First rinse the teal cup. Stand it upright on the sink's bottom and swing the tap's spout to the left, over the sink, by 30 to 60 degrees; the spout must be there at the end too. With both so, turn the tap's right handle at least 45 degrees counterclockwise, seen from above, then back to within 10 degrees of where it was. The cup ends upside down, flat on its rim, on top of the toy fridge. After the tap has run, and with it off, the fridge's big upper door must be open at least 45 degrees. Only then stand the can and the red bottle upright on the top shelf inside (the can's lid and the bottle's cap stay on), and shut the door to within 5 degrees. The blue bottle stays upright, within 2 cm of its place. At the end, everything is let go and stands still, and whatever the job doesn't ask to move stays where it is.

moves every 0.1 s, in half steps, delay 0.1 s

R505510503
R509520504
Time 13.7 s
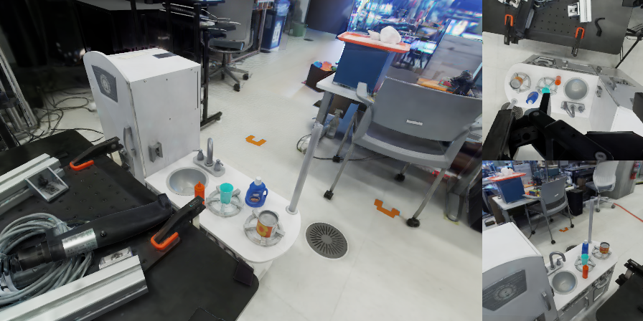C538 R438472360500600496412502548087e391414253

R523546514502498499500
R536566521505496497500
R536564520505494497500
R541570517505494497500
R547574518505494497500
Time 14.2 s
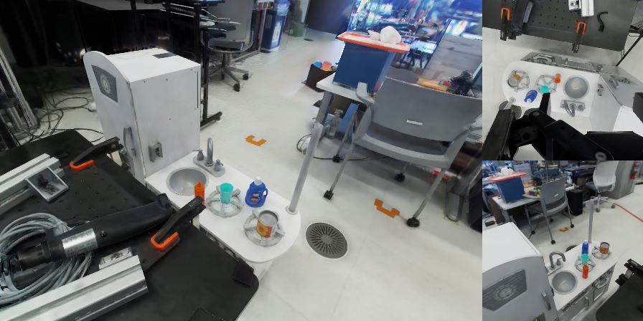C538 R441480363500600498412501548087e392414254

R551580519507492498500
R544564513505494497500
R546566514503492497500
R547568518505492495500
R552576522506492493500
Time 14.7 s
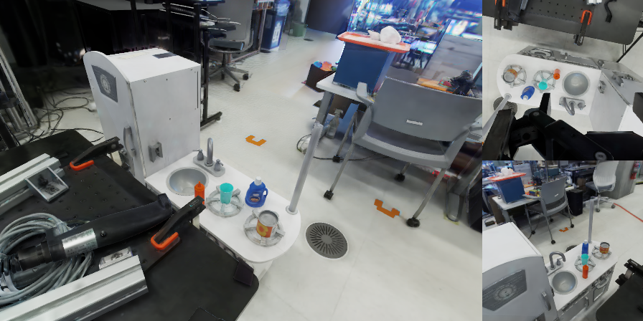C538 R447494366500600501411499546087e394412258

R546564516503494495500
R546568514503494495500
R549570519503492495500
R553578520505492495500
R546564516503492497500
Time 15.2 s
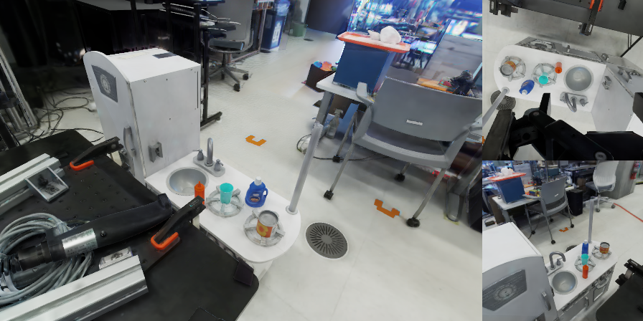C538 R453507370501600504410499543087e398411263

R547566516503492497500
R549570519505492495500
R552578522505492495500
R546564516503492495500
R546568516503492495500
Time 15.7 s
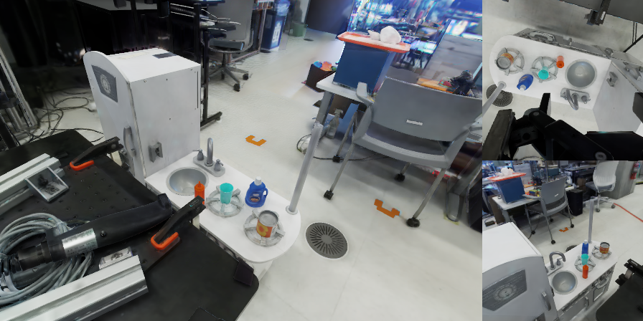C538 R460520373502600507409499541087e404410271

R548572521503492495500
R552580522505492495500
R545566518503494497500
R547570518503492497500
R548572521503492495500
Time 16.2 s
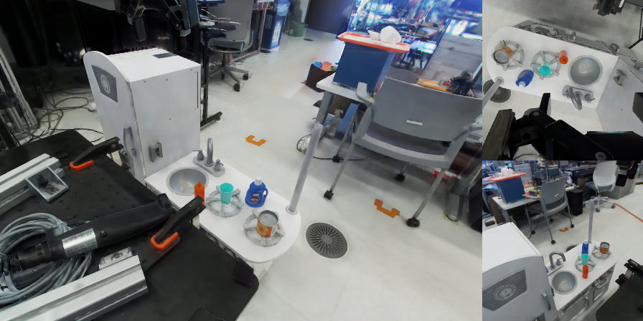C538 R466533376503599510408499539087e411410280

R554578524505492495500
R546564520503492495500
R548568522503492497500
R551570527505492497500
R558578533505492495500
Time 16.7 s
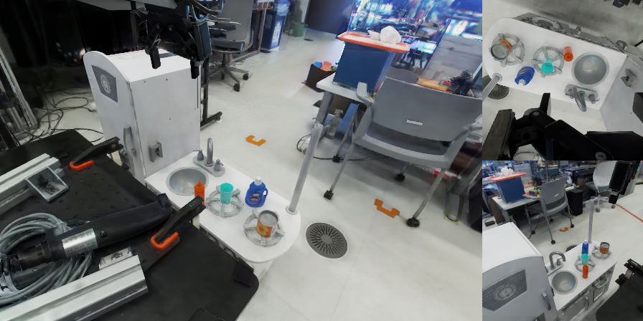C538 R472546379504599513407499536087e419412290

R550564529505494497500
R550570529505494497500
R551572534507494498500
R555580537507492498500
R547566533506494500500
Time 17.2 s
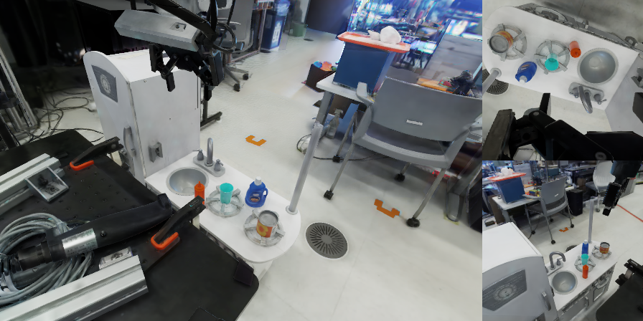C538 R478558382506599515406500533087e428417300

R547570533506494500500
R548574537507494498500
R550580539509494498500
R541566535506494500500
R541572535506496500500
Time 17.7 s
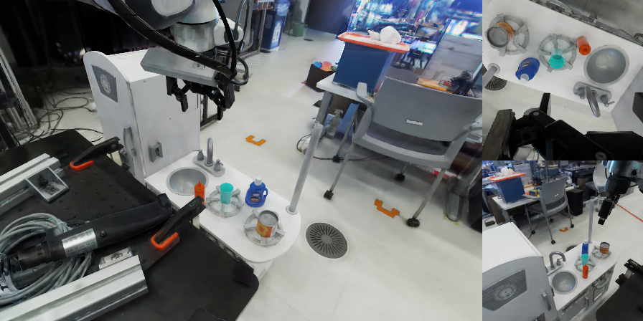C538 R485572385506598518405500530087e437424310

R544576538506496500500
R545584540509496498500
R538568537509496498500
R537576534506496500500
R537580534506496500500
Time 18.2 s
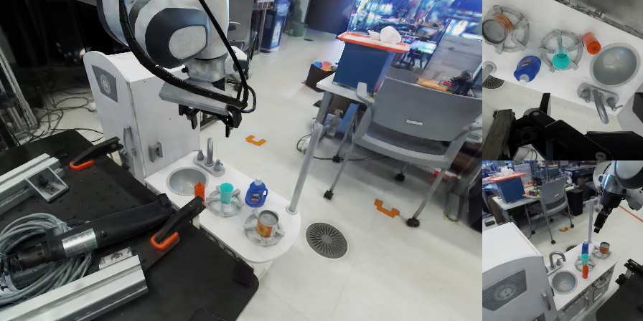C538 R490585388506598520404500528087e447434317

R540586537506496500500
R535568534507496498500
R533576531507496498492
R533580533505496497492
R533590533504496499495
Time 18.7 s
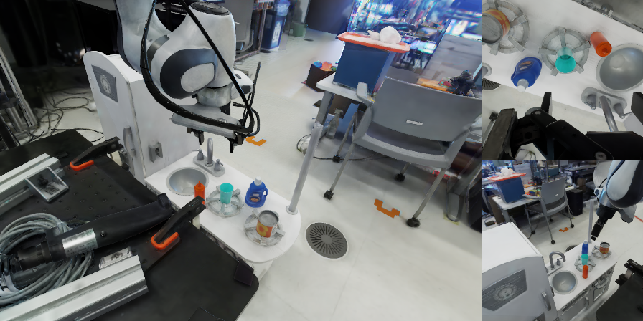C538 R494598390506598521404500528082e454446323

R529570530504496499500
R532576529505498497496
R534582529505498497500
R534586529505496497500
R530574526505496497500
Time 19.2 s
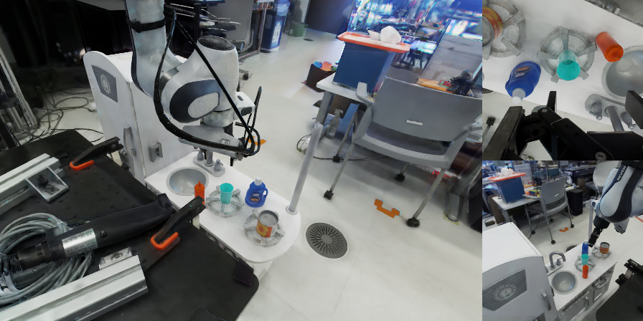C538 R496612393505598521404499528075e459458328

R531568524505496497495
R529558524503496497495
R527550523503496497500
R525542523503496495500
R524538519503496495500
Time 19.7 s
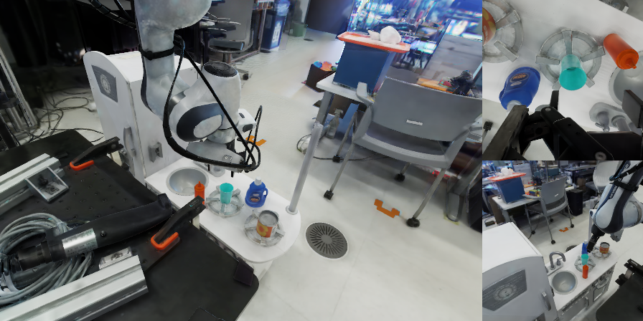C538 R498623395505598521404498528070e462468330

R523532516503496495500
R523528516503496495500
R521524514503496497500
R521522514503496497500
R521522514503496497500
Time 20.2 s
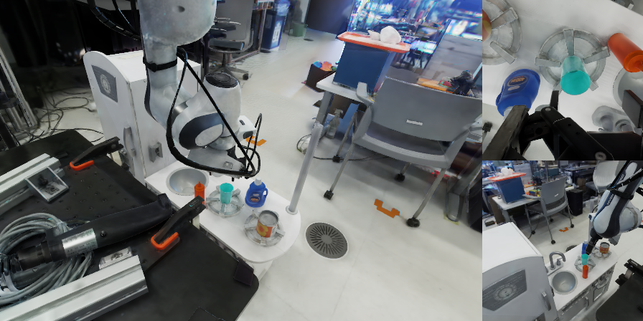C538 R499628396505597522404498528070e463474331

R520518511503496497500
R518512511501494496500
R516508508501494496500
R516504508501496496500
R516502508501496496500
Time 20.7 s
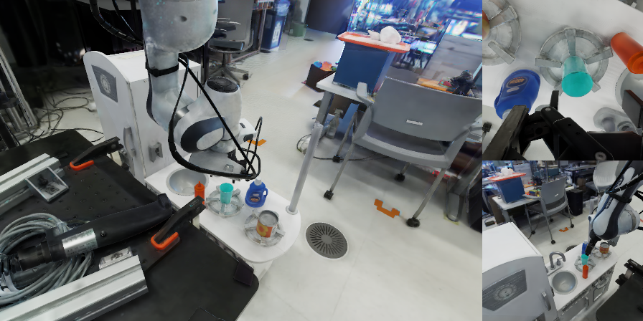C538 R500631397505597522404499528070e463476332

R515502506501496496500
R513502505
R508504502
R504502501
hold
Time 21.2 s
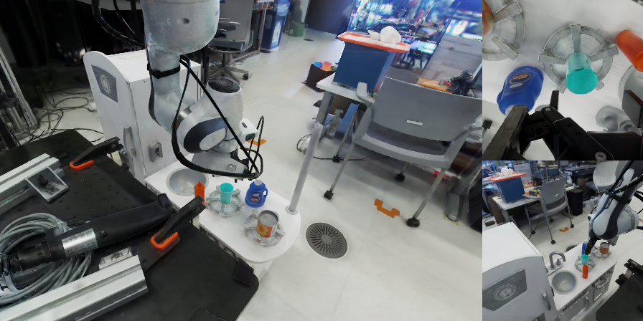C538 R502631397506597523404500526070e464477332

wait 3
R501506502
R501514504
R503536511
R504556516
R505570520
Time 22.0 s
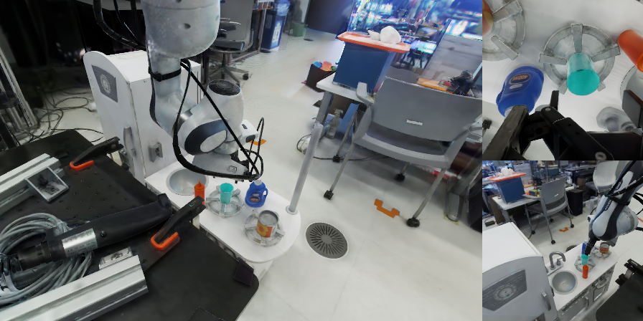C538 R502633398506597523403500526070e464480332

R505574522
R505566522
R505552520
R506540518
R506532516
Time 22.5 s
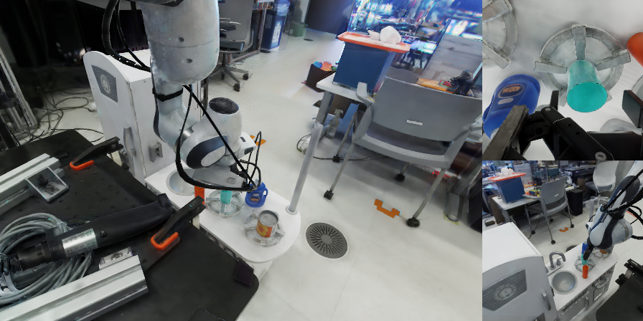C538 R503644400506597523404500526070e464491333

R505528514
R503526511
R501524511
R500524508
R500524508
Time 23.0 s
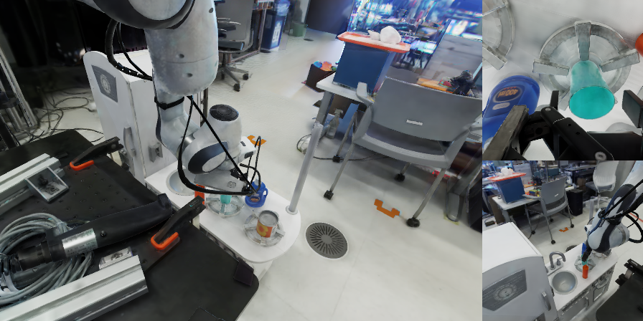C538 R504648402507597524404500526070e463496333

R499518506
R499512506
R499506504
R497504503
R498502501
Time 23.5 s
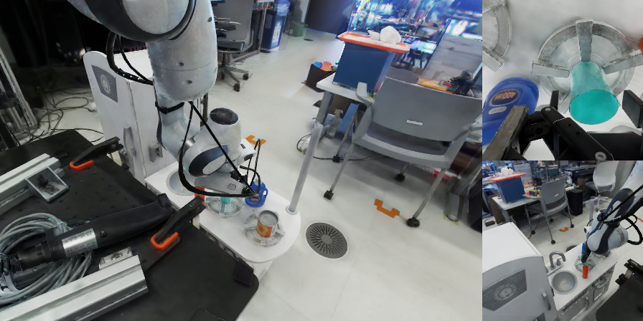C538 R504651403507597524404501526070e463499334

R496502501
hold
hold
hold
hold
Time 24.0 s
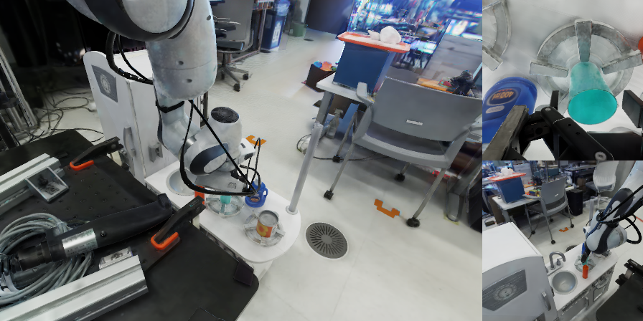C538 R503651403506597523403500525070e462499334

hold
hold
hold
hold
R500500500500500500460
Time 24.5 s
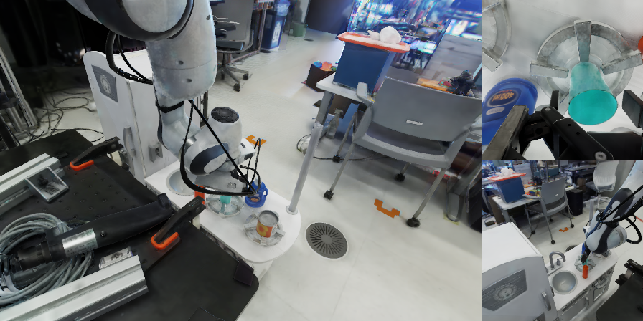C538 R503651403506597523403500526070e462499334

R500500500500500500460
R500500500500500500460
R500500500500500500460
R500500500500500500460
R500500500500500500460
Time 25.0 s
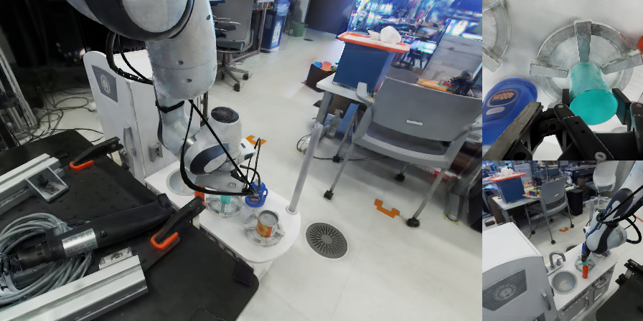C538 R503651403506597523403500526049e462499334

R500500500500500500460
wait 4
R500490500
R500480500
R500452500
R498422501
R476404514
R452396525
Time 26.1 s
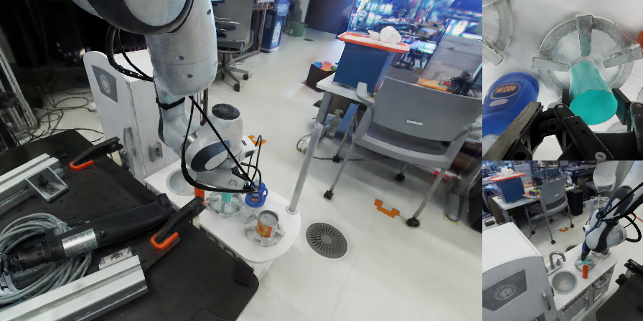C538 R504648404507597523403500526049e462497335

R429412538
R412436538
R406458536
R430474517
R434482516
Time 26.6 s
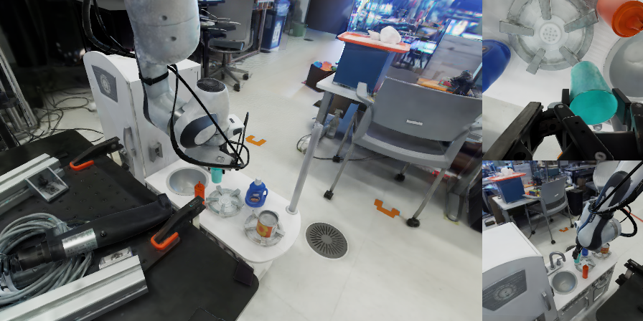C538 R492637415507597524403500525049e455487340

R436486517
R428488525
R442488518
R437496521
R436504523
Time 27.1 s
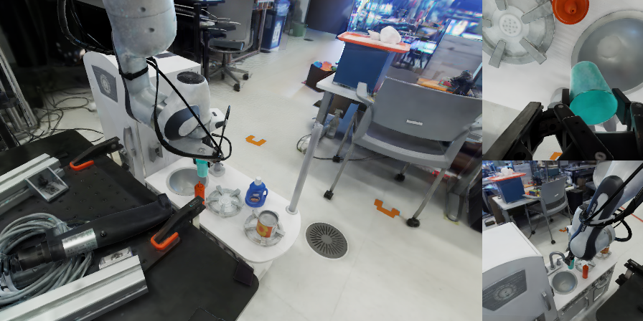C538 R480637422506597523403500525049e446487346

R431512528
R435536529
R443558529
R464560522
R484576513
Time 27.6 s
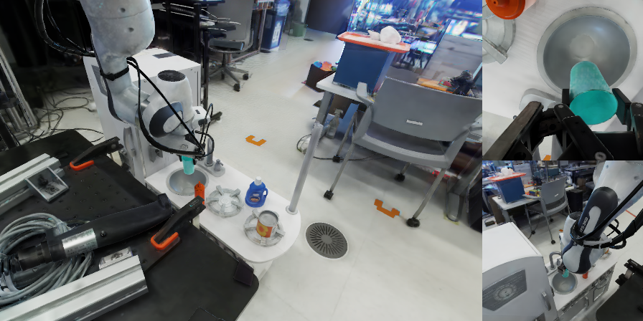C538 R466641427506597522403500525048e438490350

R500586508
R509586506
R513586507
R510578509
R509568513
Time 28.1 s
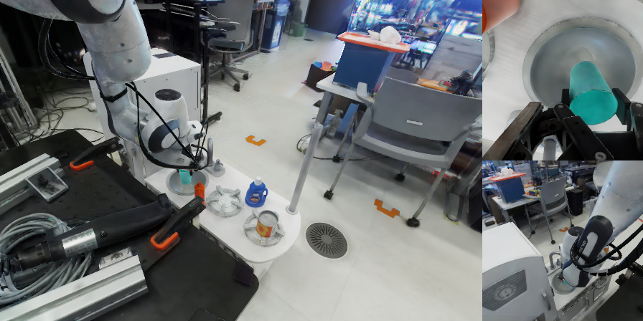C538 R464655427506597521403501525048e435504350

R507558512
R507542512
R508534510
R508528510
R508526508
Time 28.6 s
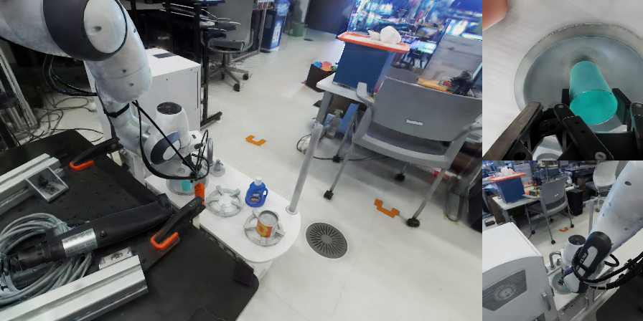C538 R464663428506597522403500525048e434514348

R507526506
R507526504
R505526503
R505522503
R505516503
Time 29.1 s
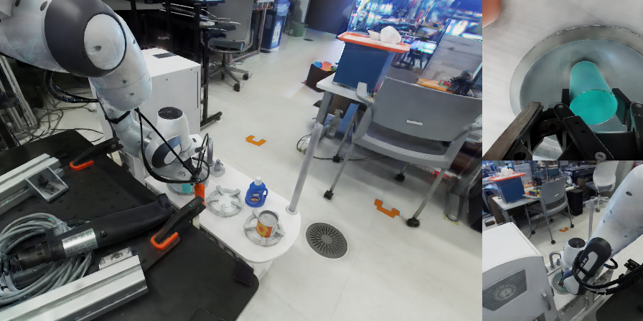C538 R464667428506597522403500525048e433519346

R507510504
R508506502
R508504502
R506502500
R504502499
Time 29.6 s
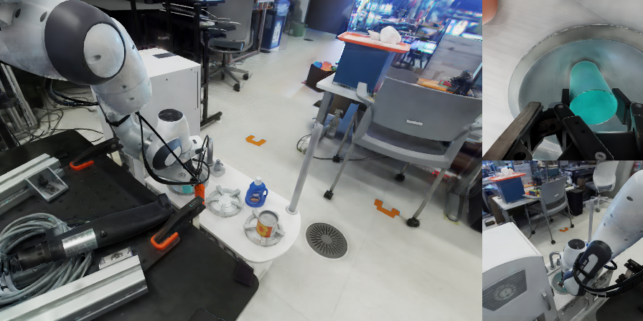C538 R465669429506597523403500526048e433522345

hold
hold
hold
hold
hold
R500500498500500500516
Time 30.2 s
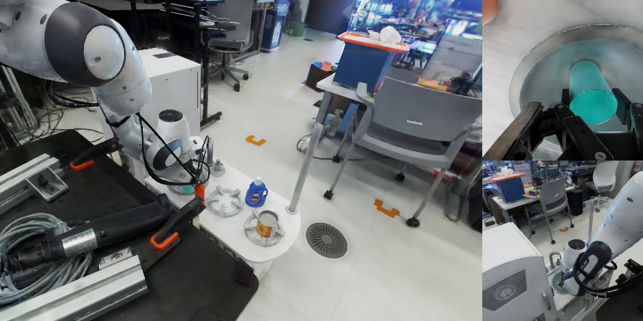C538 R465669429507597523403500526048e433522345

R500500498500500500516
R500500500500500500516
R500500500500500500509
hold
hold
